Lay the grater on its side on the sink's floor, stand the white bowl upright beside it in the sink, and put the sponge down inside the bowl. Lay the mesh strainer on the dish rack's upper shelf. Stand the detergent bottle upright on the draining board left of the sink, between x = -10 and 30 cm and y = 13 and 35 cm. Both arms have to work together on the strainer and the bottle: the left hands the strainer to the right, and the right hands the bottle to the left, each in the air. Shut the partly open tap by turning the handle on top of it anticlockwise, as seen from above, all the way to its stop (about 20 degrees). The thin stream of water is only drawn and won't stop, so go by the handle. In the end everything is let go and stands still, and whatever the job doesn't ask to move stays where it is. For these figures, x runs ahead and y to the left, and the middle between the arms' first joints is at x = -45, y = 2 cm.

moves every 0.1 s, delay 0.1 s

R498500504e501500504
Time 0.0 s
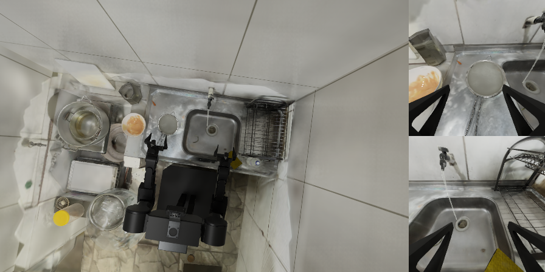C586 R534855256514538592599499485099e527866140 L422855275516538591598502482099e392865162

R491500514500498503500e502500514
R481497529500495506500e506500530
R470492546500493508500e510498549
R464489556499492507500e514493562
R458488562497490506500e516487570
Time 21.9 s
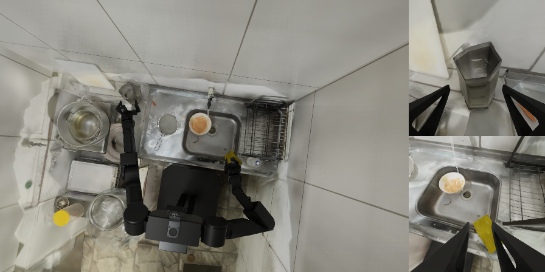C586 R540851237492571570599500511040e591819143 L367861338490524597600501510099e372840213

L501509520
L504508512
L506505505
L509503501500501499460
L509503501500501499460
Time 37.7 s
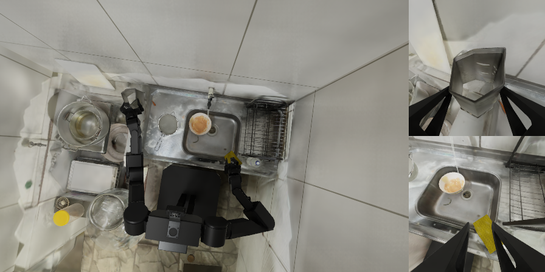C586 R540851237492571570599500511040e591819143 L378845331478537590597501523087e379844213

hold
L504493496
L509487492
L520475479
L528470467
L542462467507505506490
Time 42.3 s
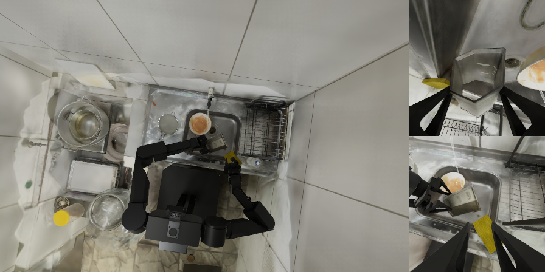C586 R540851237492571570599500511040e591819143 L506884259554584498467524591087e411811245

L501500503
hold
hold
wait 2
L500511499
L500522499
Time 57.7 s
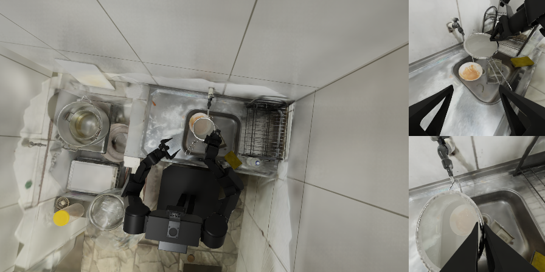C586 R518848282511568573594516471009e554841193 L452845260575540552557501418087e368854181

R559455513501498499492 L490510500500502498500
R561456515500498499492 L494510498
R563456517500499498492e538459498 L497509496
R565458519499499498492e536457499 L498509496
R567460518498499497492 L498508496
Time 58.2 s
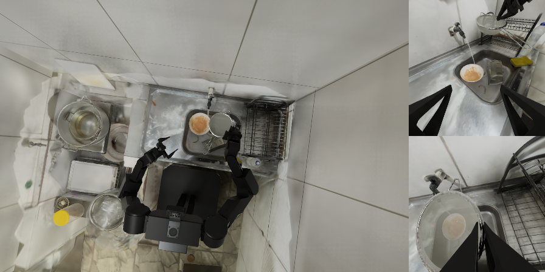C586 R547827288506570571597513479009e574824191 L449845261578536552555501416091e365852180

R567461517498500499492 L498508496
R569467514498500499492 L498507497
R572471511498501499492 L499504499
R576480505498502500492e522464490
R577484502498501500492e519465489
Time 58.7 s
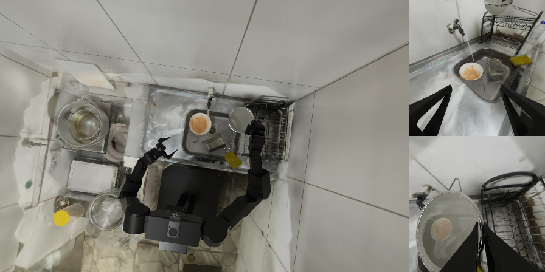C586 R574814294503572569598511484008e584808189 L449847260577537551555500416091e364852179

R581492497497502498492
R577499496497502500492
R571505495497502501492
R571506494497502501492
R552515495497502501492
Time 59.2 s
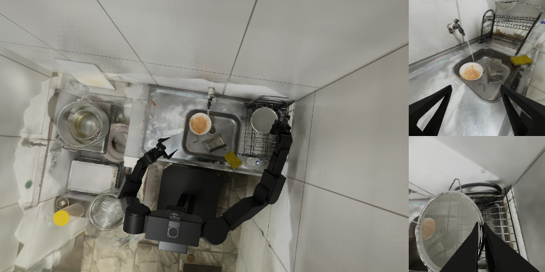C586 R610812293502574567599507488008e591796186 L449847260577537551555500416091e364852179

R536524495498504502492
R515531497
R505530498
R499520499
R497515499
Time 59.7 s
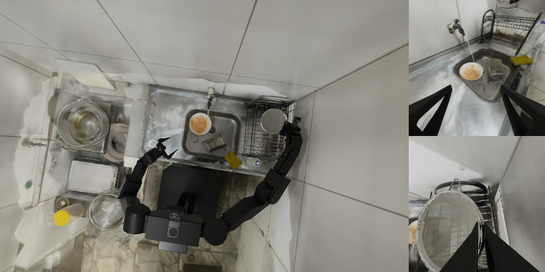C586 R620819292504574567598509484008e591793187 L449847260577537551555500416091e364852179

R497507501
R497505501
R497505501
R497505501
R497504501
R497504501
R499503500
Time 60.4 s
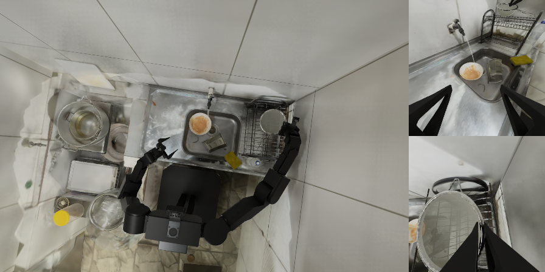C586 R620821292504575567598509485008e591793187 L449847260577537551555500416091e364852179

R500502499
hold
hold
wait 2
R500508500
R500516501500500501492
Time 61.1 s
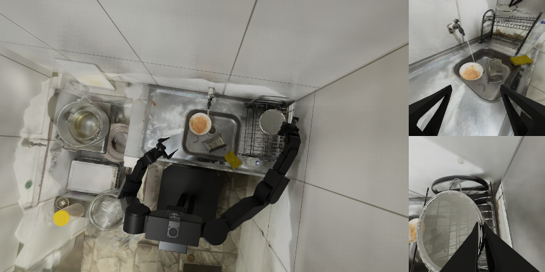C586 R620821292504574567598509485008e590794187 L449847260577537551555500416091e364852179

R499520500
R499518500
R499514500
R500511501
R500508500
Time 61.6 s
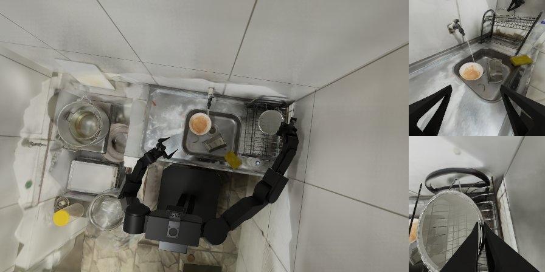C586 R619828292503575567598509485008e590796187 L449847260577537551555500416091e364852179

R499504500
R500501500500499501526
R500500501500499501526
R501499501500501501521
R499497502
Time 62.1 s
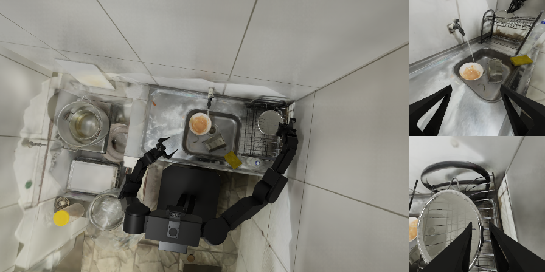C586 R620831291502575566598510485033e590796187 L449847260577537551555500416091e364852179

R498497502
R499498502
hold
hold
hold
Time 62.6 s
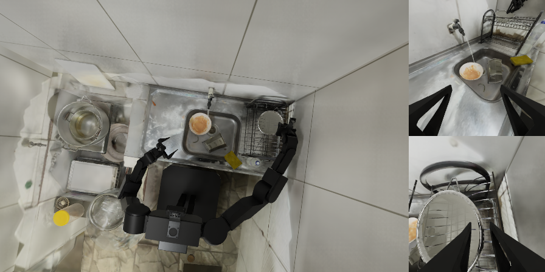C586 R619831292502575566598510485033e589796188 L449847260577537551555500416091e364852179

hold
hold
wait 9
R500489491
R499479482
R492469472503501497500
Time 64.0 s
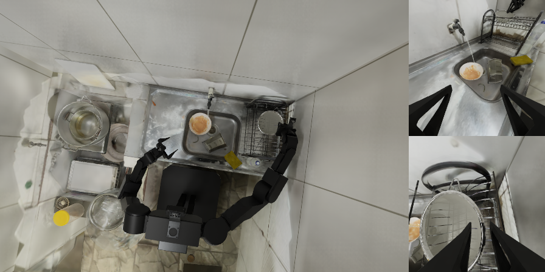C586 R618826291501575566598511485033e591797184 L449847260577537551555500416091e364852179

R489471461503505496500
R466472457505506493500
R448467461509508491500
R437468456510508489500
R434471448510509488500
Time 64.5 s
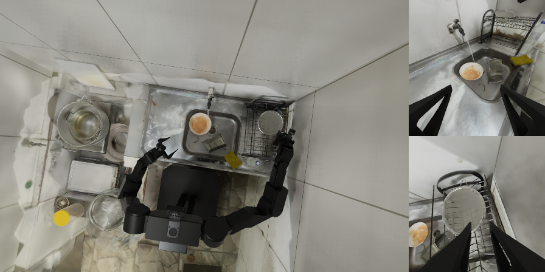C586 R611814275518570569595507469033e597799166 L449847260577537551555500416091e364852179

R440478436510508489523
R444484431511506491523
R453499427509503492540
R460509430507500493529
R468521433506501495533
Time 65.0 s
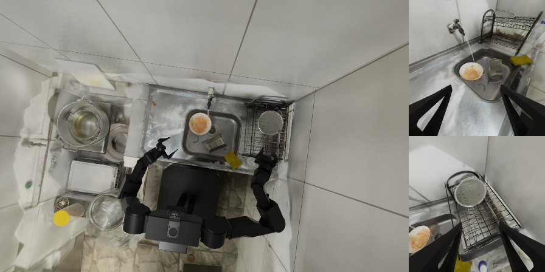C586 R589810243540553575588501452081e598801143 L449847260577537551555500416091e364852179

R470526437506501495518
R470538442505500496510
R471545448506500497500
R476561458505501499500
R481568468505501498500
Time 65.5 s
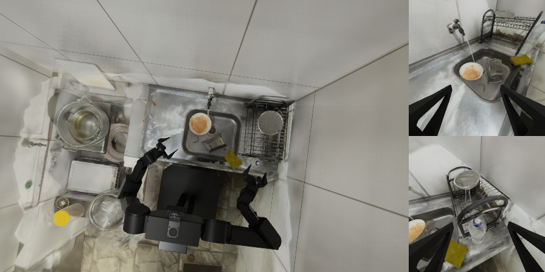C586 R577826218547535581587500450099e591809121 L449847260577537551555500416091e364852179

R491572485504501498500e455553461
R502577494502503498500e457548474
R510558499501505497500
R507544499498503498500
R505519501
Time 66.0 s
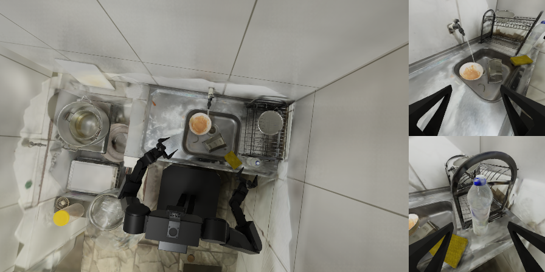C586 R574854216549527583586500449099e575829108 L449847260577537551555500416091e364852179

R504506501
hold
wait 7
R506503511
R511507522
R517509531
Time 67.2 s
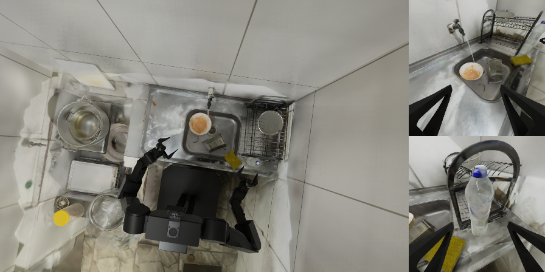C586 R577855220549525584586500449099e575831111 L449847260577537551555500416091e364852179

R519512530
R518512525
R516511521
R508508511
R503505503
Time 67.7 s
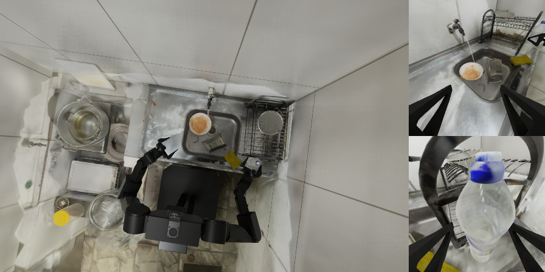C586 R584858232550524583586500449099e576834121 L449847260577537551555500416091e364852179

R499504498499500500460
R499503498499500500460
R499503498499500500460
R499502499500499500475
R499502499500499500480
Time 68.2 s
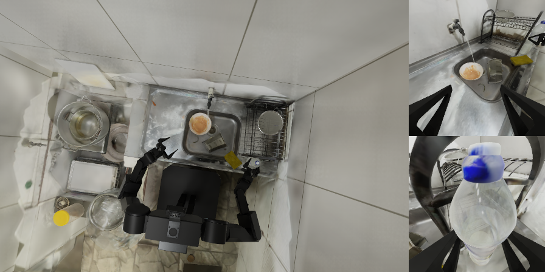C586 R584859232550524583586500449060e577835121 L449847260577537551555500416091e364852179

R500503499499500501480
R500501499499500501480
hold
hold
hold
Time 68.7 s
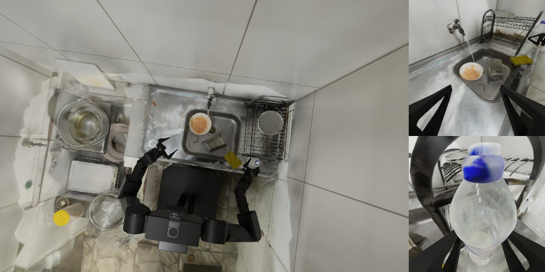C586 R584859232549525584586500449060e578834122 L449847260577537551555500416091e364852179

hold
R500486499
R500473499
R495458499502498499490
R490446501504496497490
R472455503505490497490
R457469505505484498490
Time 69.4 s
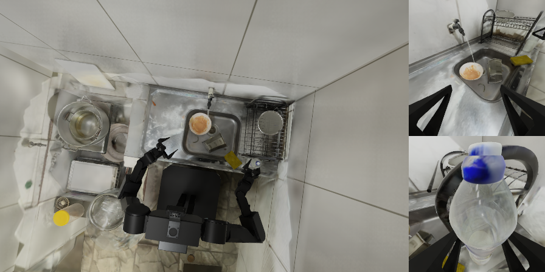C586 R580846232545528585588500453060e581829122 L449847260577537551555500416091e364852179

R438486505503479500490
R429495504501476499490
R426495509502475499490
R429494514502476499490
R433488526504476500490
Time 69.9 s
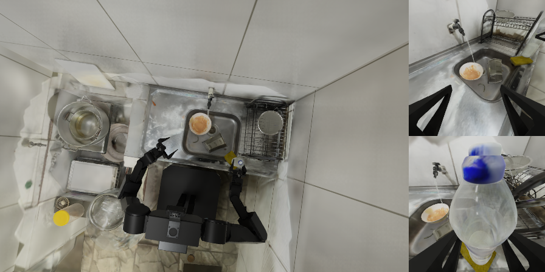C586 R547848234509531595600499491060e582829128 L449847260577537551555500416091e364852179

R435486533505477501490
R440491540505479501490
R443495544504479500490
R448496548503480499490 L511508506503504495500
R450495550503481500490 L522515513505509490500
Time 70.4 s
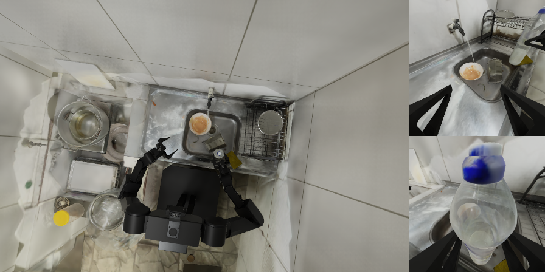C586 R518846249472528592596500529060e580836146 L449847260579535551554501416091e365852180

R449495550503481501490 L533532524504512486500
R448496550502481500490 L546535532507515481500
R452497549502482500490 L539533529503512485500
R455496548502484500490 L526529523499508491500
R468497537502489500490 L513514510500504496500
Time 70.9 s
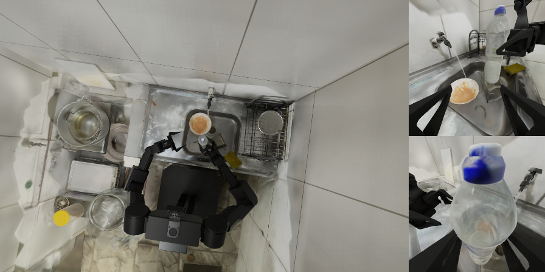C586 R490847272439528574578501563060e571838175 L466859270594505532532502405091e375854192

R477497528502492500490 L506506506
R490497515501496500490 L506499499
R497494509 L506497498
R499492504 L507496498
R497490503503500501490 L505497499
